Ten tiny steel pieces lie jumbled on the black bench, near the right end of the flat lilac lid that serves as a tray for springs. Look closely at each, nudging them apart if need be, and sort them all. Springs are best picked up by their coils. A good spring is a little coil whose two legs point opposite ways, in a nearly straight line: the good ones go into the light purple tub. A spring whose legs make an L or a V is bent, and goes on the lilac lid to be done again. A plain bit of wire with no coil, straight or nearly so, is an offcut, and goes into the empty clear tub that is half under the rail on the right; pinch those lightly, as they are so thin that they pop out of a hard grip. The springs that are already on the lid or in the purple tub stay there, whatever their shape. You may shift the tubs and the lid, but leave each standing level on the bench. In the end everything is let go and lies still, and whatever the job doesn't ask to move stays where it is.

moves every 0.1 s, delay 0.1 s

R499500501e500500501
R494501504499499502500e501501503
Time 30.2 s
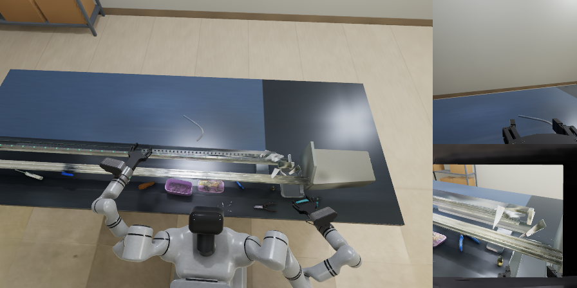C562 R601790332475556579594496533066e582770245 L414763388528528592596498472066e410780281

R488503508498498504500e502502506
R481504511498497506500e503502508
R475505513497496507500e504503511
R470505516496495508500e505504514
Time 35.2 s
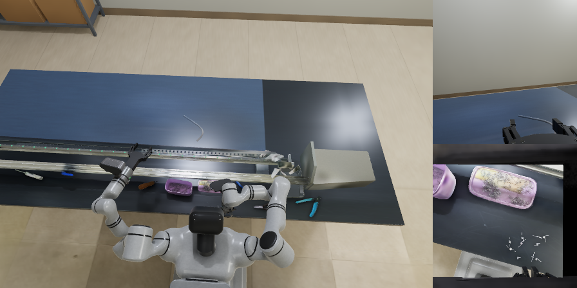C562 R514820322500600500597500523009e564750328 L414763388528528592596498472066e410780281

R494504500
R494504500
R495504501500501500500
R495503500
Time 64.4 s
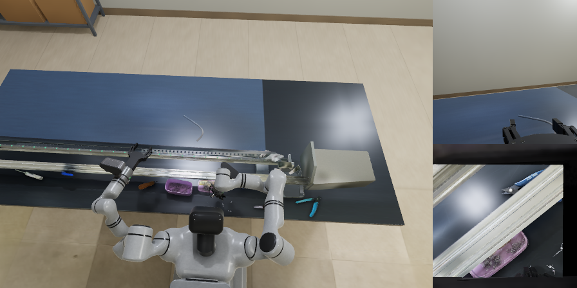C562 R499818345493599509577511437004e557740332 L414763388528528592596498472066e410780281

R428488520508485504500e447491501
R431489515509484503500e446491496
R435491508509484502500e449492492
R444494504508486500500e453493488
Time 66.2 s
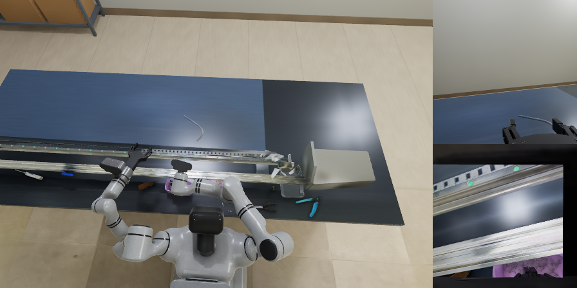C562 R449821358483595527594524477004e515737323 L414763388528528592596498472066e410780281

R495513500e493497496
R497506500e497494499
R498501501
R499499502500500501514
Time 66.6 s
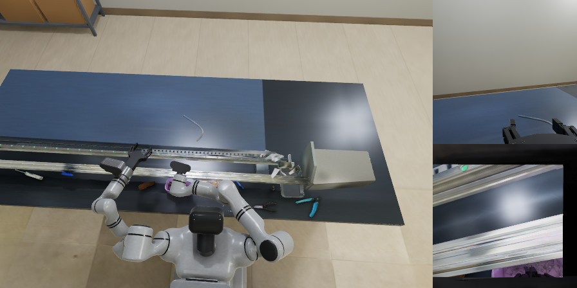C562 R447826358483595527595523477004e512737321 L414763388528528592596498472066e410780281

R500499501500500500505
R504484497
R508469493
R511463496e518471518
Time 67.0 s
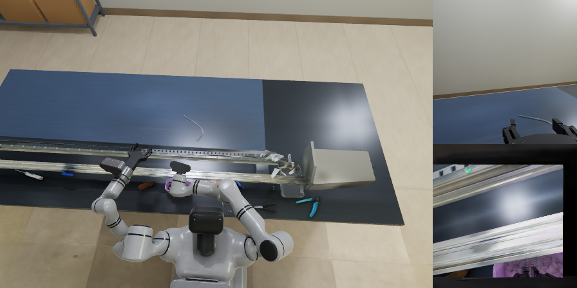C562 R448822356483595526595524478009e513735322 L414763388528528592596498472066e410780281

R513463497e517469515
R507475499
R503491502
hold
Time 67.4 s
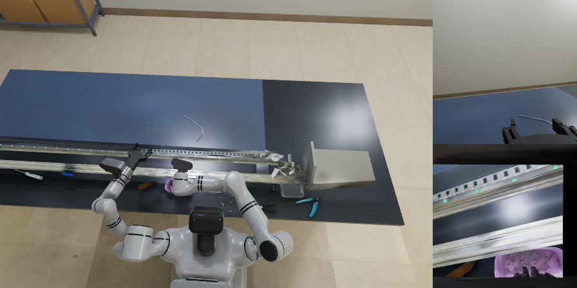C562 R451811355483595527595524478008e518727327 L414763388528528592596498472066e410780281

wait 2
R502500500500499500500e503500502
R506500500500496499500e506501504
R512501499499492497500e511501506
R518502498499488496500e516502508
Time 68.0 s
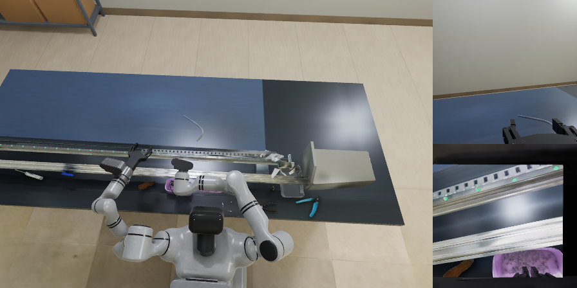C562 R453811354483595526596522482008e520727328 L414763388528528592596498472066e410780281

R523503497500484495500e522503510
R530505497500481494500e526504511
R535506496500479494500e531504511
R540507493499478493500e534505510
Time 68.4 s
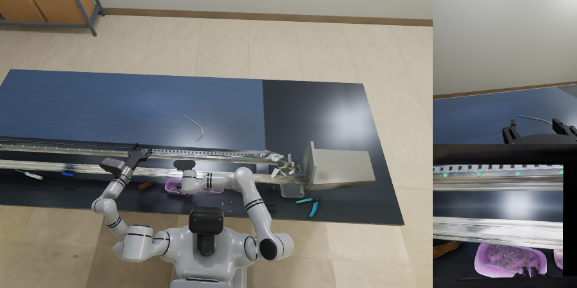C562 R462813352484596522599514508008e528728332 L414763388528528592596498472066e410780281

R544508490499476492500e536507508
R548509487499474492500e539507506
R551510485499473492500e541507504
R553510482498473493500e542508501
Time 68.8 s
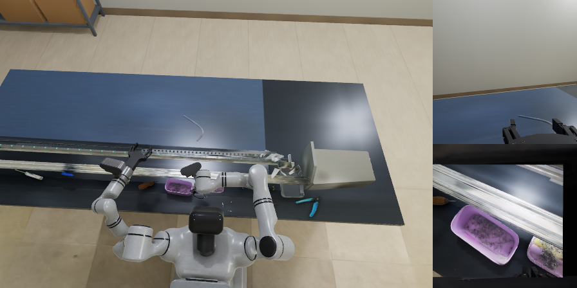C562 R480816347488598515589504546008e543731335 L414763388528528592596498472066e410780281

R553510479497474493500e541508498
R552510477497475493500e539507496
R549509475497475494500e536507494
R546508474496477494500e534506492
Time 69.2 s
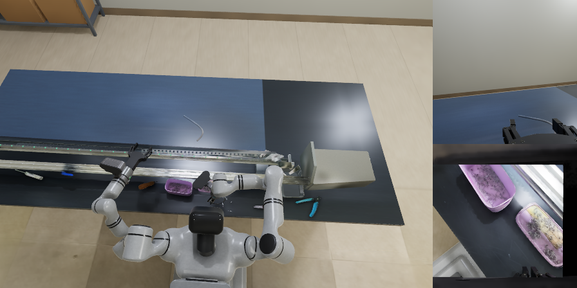C562 R501820338493599508563498578008e558734334 L414763388528528592596498472066e410780281

R542506475496480495500e530505492
R536505476497482496500e526504491
R530504480497486497500e521503492
R521502485498490498500e516502494
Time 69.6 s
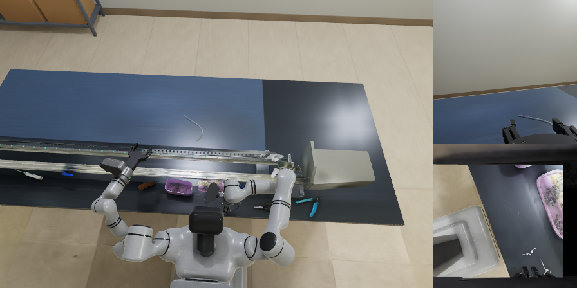C562 R516822328498600502537499593008e569736331 L414763388528528592596498472066e410780281

R513501491499495499500e509501496
R505501497e504501498
hold
hold
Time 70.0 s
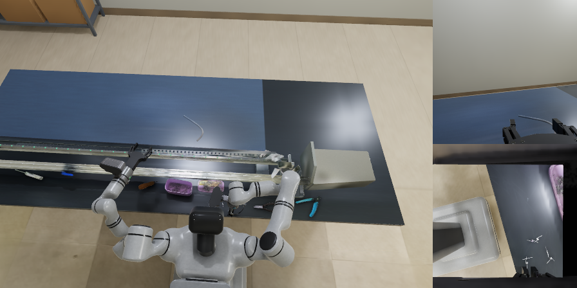C562 R521823325500600500531500595008e573736330 L414763388528528592596498472066e410780281

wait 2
R500509501
R499517503
R498516500
R497511499
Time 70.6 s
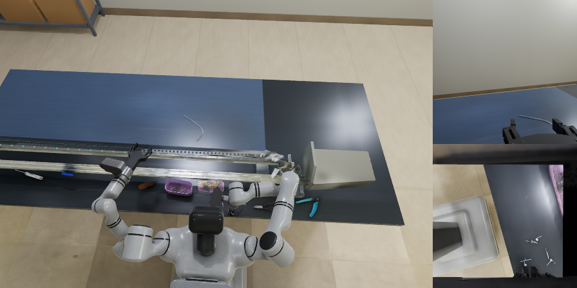C562 R521827326500600501531499595008e573738329 L414763388528528592596498472066e410780281

R498508498
R498507499
R498504499
R498503499
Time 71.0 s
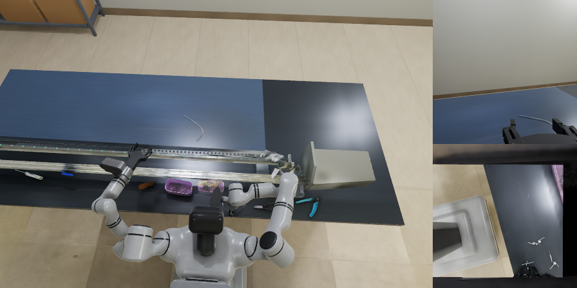C562 R521829326500600501531499595007e573740328 L414763388528528592596498472066e410780281

R499503499499500500495
R499504500500500500495
R499503500
R500502500
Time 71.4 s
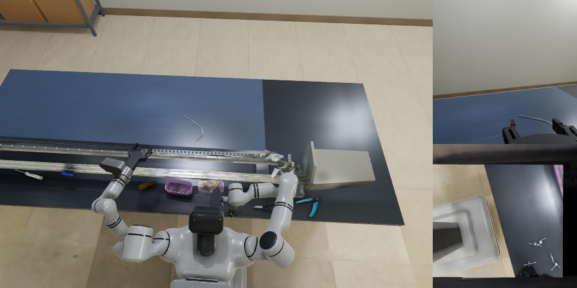C562 R521830325500600500531500595000e573740329 L414763388528528592596498472066e410780281

R500502500
R500502500
R500498500
R500493500
R500481500
R499472501
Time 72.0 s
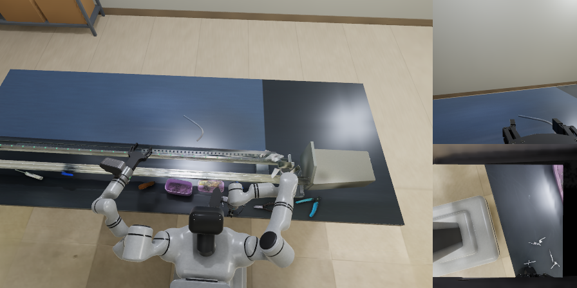C562 R521828325500600500531500595000e573739329 L414763388528528592596498472066e410780281

R500481501
R501494501
hold
hold
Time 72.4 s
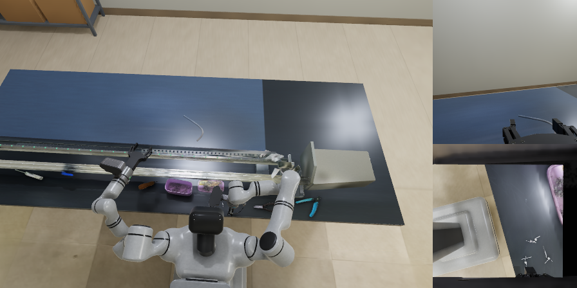C562 R521822325500600500531500595000e573736330 L414763388528528592596498472066e410780281

hold
R500510501500500500510
R499521502500500500510
R498519500499500501507
R497512498
R498509499
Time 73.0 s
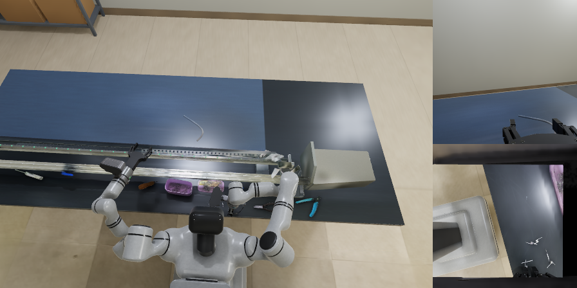C562 R521828326500600500531500595009e573739329 L414763388528528592596498472066e410780281

R498508499
R498505499
R498503499
R499502499500500500495
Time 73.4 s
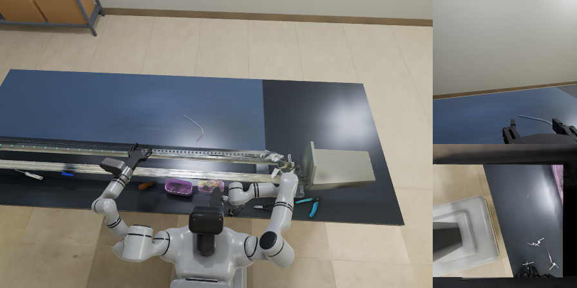C562 R521829326500600500530500595007e573740329 L414763388528528592596498472066e410780281

R499502499500500500495
hold
hold
hold
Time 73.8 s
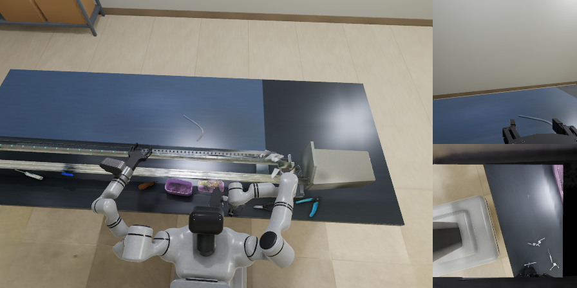C562 R521830326500600500530500595000e573740329 L414763388528528592596498472066e410780281

hold
R499496500
R499492500
R500480500
R501471500
R501480502
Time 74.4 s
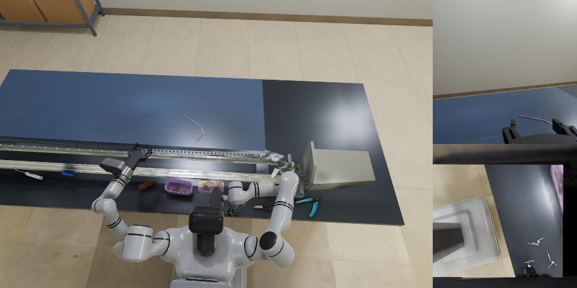C562 R520824325500600500531501595000e573738329 L414763388528528592596498472066e410780281

R502494502
hold
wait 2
R501511502500500500510
R501522503500500500510
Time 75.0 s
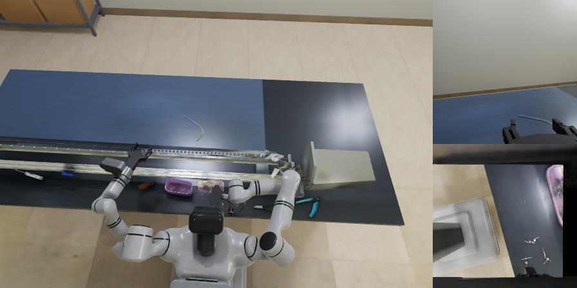C562 R521822326500600500530500595001e573736330 L414763388528528592596498472066e410780281

R499520500500500500507
R498512498
R497508499
R498508499
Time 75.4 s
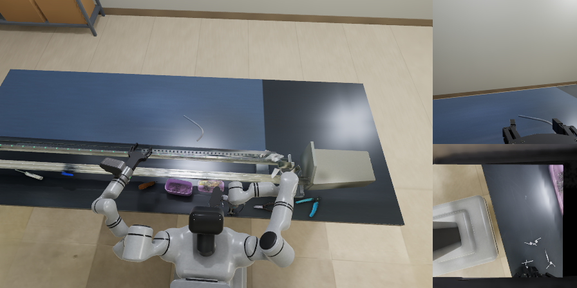C562 R521828327501600501530499595008e573739329 L414763388528528592596498472066e410780281

R498505499
R498503499
R499504499500500501495
R499504499500500501495
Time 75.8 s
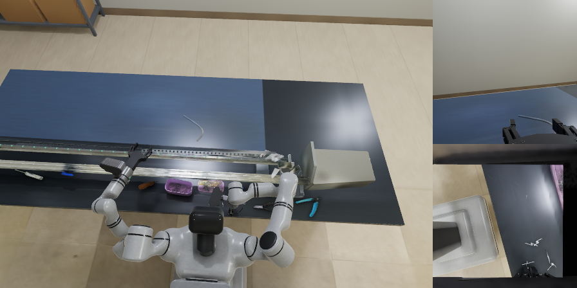C562 R521829326500600500530500595004e573740329 L414763388528528592596498472066e410780281

R499503501
R500502501
R500502501
R500502501
R500498501
R500493501
R500481501
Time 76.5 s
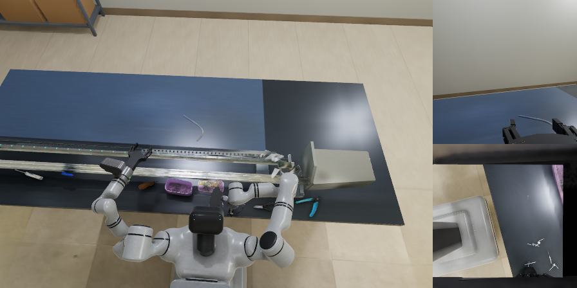C562 R521829326500600500530500595000e573740329 L414763388528528592596498472066e410780281

R499471501
R500480502
R501494501
hold
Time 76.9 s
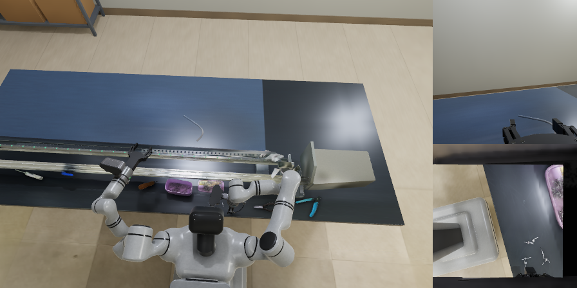C562 R521822327500600500530500595000e573735330 L414763388528528592596498472066e410780281

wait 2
R500502500500500500512
R500504500500499500512
R499506500500498500509
R498506499
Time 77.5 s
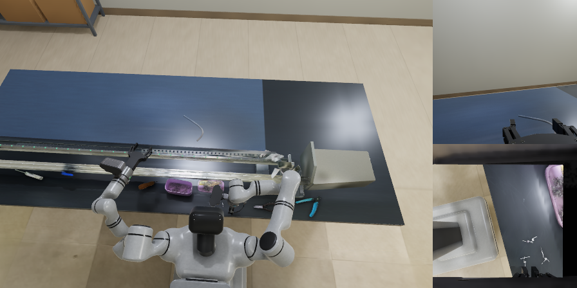C562 R521823327500600501529499596010e573736330 L414763388528528592596498472066e410780281

R498506499499499500500
R498506499499498501500
R498506499
R498506499500499500500
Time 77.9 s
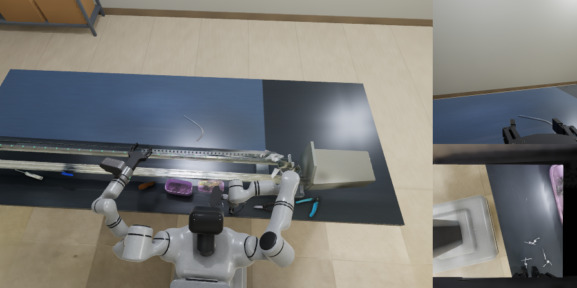C562 R521825327500600500527500596011e573737329 L414763388528528592596498472066e410780281

R498506499500498500500
R498504499
R498504500
R498505500
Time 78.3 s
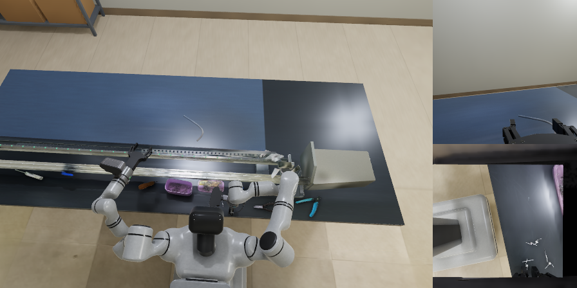C562 R521827327500600500525499597011e573738329 L414763388528528592596498472066e410780281

R498506499
R499504499
R499503499
R498503499
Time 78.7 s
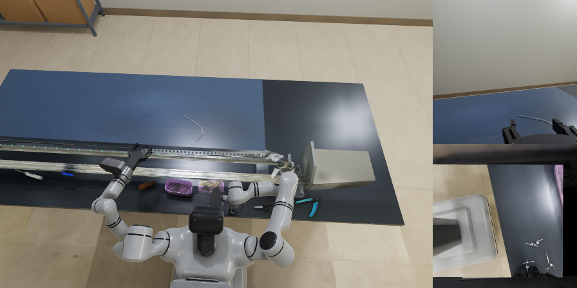C562 R521828327500600500525500597011e573739329 L414763388528528592596498472066e410780281

R498503499
R498503499
R499504499
R499504499
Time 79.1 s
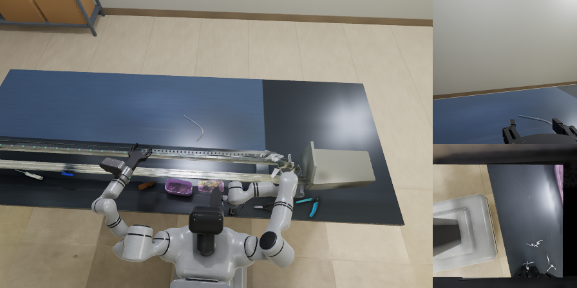C562 R521829327500600500525499597011e573739329 L414763388528528592596498472066e410780281

R498503499
R498503499
R498503499
R500500500
hold
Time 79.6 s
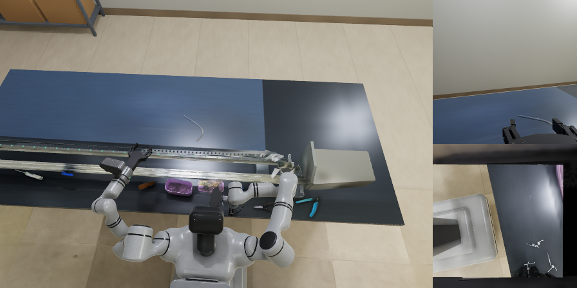C562 R521830327500600500525500597010e573740329 L414763388528528592596498472066e410780281

R500499500
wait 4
R499501500
R499502500
R499502499500500500495
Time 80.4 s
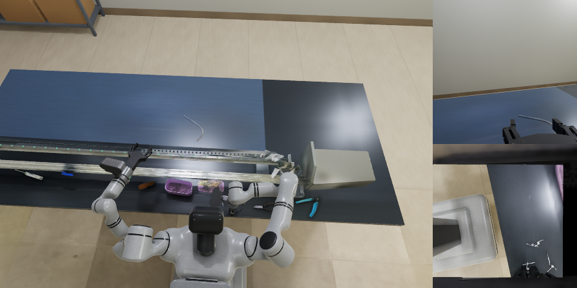C562 R521830327500600500525500597011e573740329 L414763388528528592596498472066e410780281

R499502499500500500495
R499501499500500500495
hold
hold
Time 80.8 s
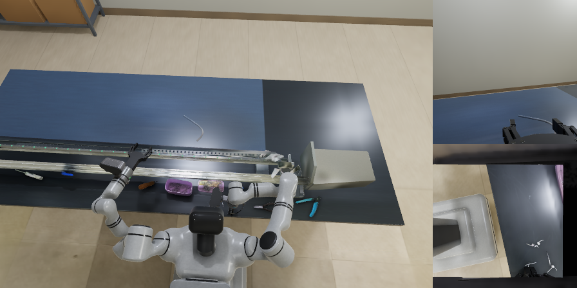C562 R521830327500600500526500597002e573740329 L414763388528528592596498472066e410780281

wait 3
R499499500
R499497500
R500494500
R500493500
R501489502
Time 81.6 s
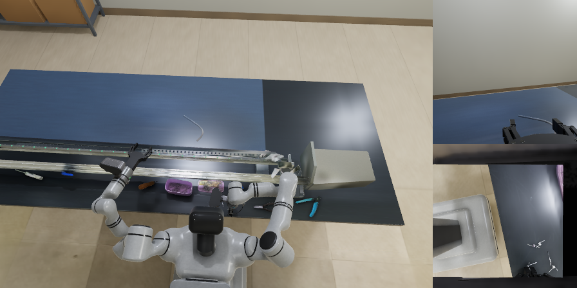C562 R521829326500600500525500597002e573739329 L414763388528528592596498472066e410780281

R501485502
R502484502
R502484502
R501490502
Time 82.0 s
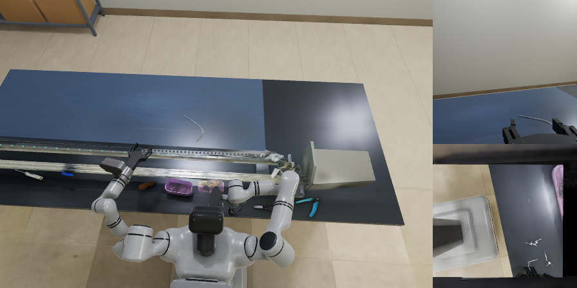C562 R521823326500600500525500597002e573737330 L414763388528528592596498472066e410780281

R501496502
R502499501
R501499501
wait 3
R496499503501502500500e498500501
R485498510502507503500e493502502
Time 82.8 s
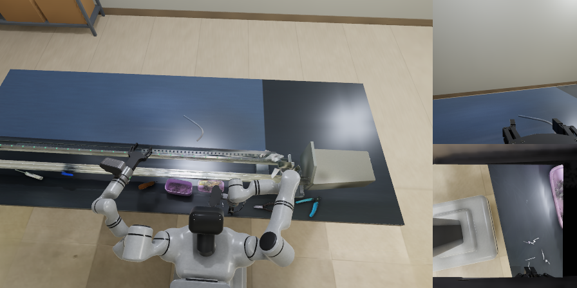C562 R521822327500600500526499597002e572735330 L414763388528528592596498472066e410780281

R468497518502512506500e487504504
R453495526503519509500e480506505
R441492530503524512500e474508506
R435489530501526514500e470510505
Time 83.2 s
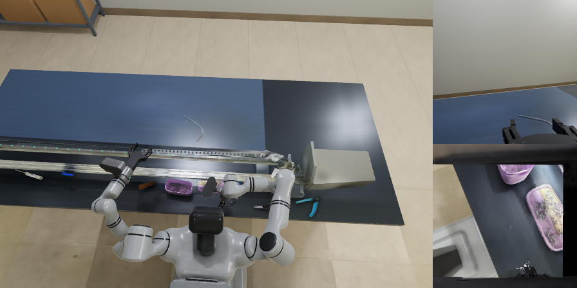C562 R507820336492600505549500587002e566737332 L414763388528528592596498472066e410780281

R432488529499529514500e466510504
R432488525496532514500e462510502
R433489520494532514500e462510500
R438492515492531513500e463510497
